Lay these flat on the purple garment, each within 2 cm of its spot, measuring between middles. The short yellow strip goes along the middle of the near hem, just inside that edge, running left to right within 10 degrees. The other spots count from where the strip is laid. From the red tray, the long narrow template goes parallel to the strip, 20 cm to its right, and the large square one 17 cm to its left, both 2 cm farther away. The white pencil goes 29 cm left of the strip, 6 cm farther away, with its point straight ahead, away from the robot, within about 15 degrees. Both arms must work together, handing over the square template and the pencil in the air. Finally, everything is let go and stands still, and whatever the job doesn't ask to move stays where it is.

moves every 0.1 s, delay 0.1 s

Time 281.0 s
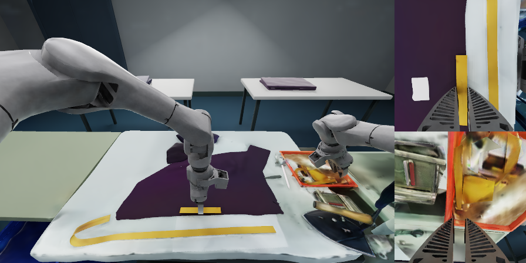C533 R664647380555583508487499599024e614557290 L500660344502600499502499400022e452511320 E500533

L501504501
hold
hold
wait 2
R500506500 L500500503
R500511500 L500500504500499500500
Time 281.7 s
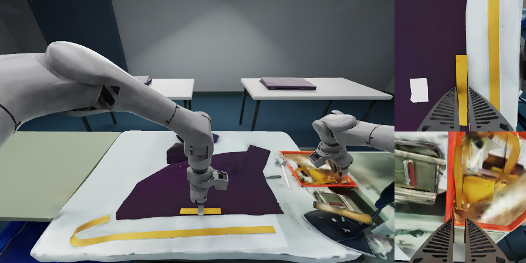C533 R664647380555583509487499599024e614557290 L500661345502600499502499400022e452512320 E500533

R499518499 L501500504
R499522498 L501500503499498500500
R499519497
R499514497
R499509498e498497503 L500500498500500500516
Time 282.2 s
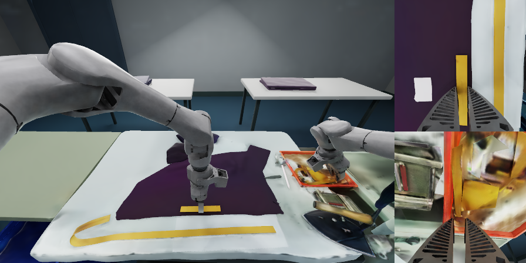C533 R664654380555583509487498599024e612560290 L500661347502600499504499400022e453512320 E500533

R499507498e499495503 L500499498500500500516
R499500503 L500495498500500500511
R499502503 L499490500
R500502501 L498478501
R500502500 L497468501
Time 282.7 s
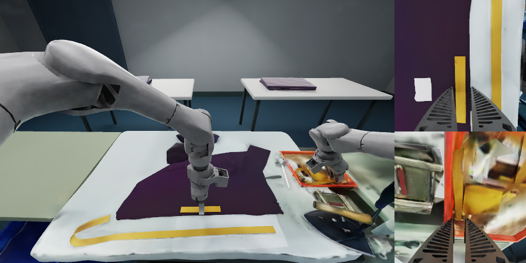C533 R666653381555583509485499599024e614557291 L503656345502600499505499400036e452508318 E500533

R500502499 L484465505500500492500
R499502499 L472466507500500485500e421478485
R499502499e500494503 L463470510501500479500e399489474
Re500493504 L459475509501500475500
L458475509500499473500
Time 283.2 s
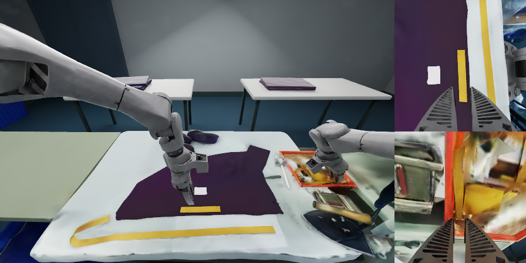C533 R666654381556583509485498599024e614556292 L491642347523597498502497400036e426500311 E500533

R499501501 L460473512500499472500
R498502501 L465476513501499476500
R499502501 L467480513502498480500
R499501501 L477487509501499486500e476521477
L484494505500499491500
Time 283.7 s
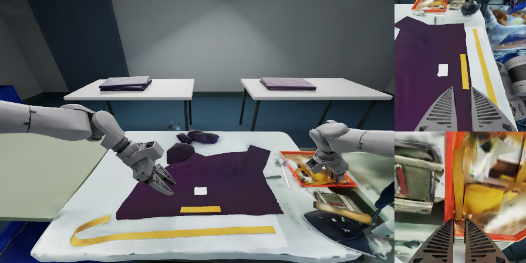C533 R666654381556583509486499599024e614555292 L473631351558581498500497400036e394508291 E500533

L493500501500499496500
Re500495503 L497502501
Re500495503
hold
hold
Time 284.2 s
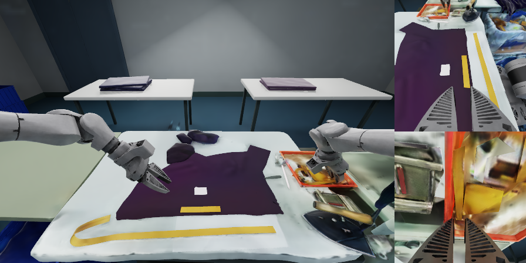C533 R666654381555583509486499599024e615554293 L470630352563578498501497400036e391511288 E500533

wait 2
R500502500
R500502500
R500502500
R500502499
R500502499
R500502499
R500502499
R500502499
R500502499
R501502499
R501502499
R500502499
R500502499
R501502499
R501502499
R500501499
hold
R500501499500500499495
R501501499500500499495
R501501500499500500495
